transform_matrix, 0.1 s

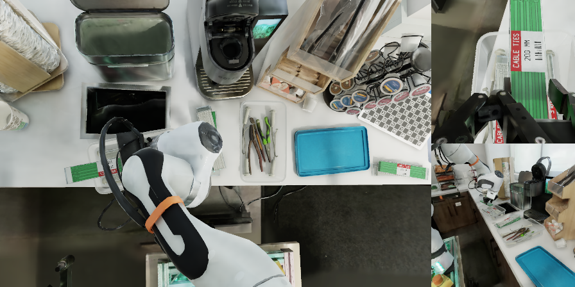R 438 339 109, -16 61 -78, 98 19 -5, 48. Camera 447 205 891, 6 -16 -98, -2 -99 16
matrix: -0.117 0.980 -0.158 0.438 0.770 0.190 0.609 0.339 0.627 -0.051 -0.777 0.109; gripper: 0.048

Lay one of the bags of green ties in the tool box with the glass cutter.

matrix: -0.131 0.976 -0.172 0.437 0.755 0.210 0.621 0.297 0.642 -0.048 -0.765 0.113; gripper: 0.008
